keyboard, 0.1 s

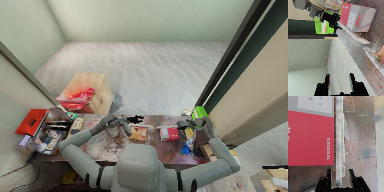R 325 1054 496, -52 82 23, -5 -30 95, 38. L -27 908 494, 92 33 23, -29 94 -20, 43. Camera 1102, -1 76 65, 100 1 0

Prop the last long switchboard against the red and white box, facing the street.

R> d1 r1 L> x1
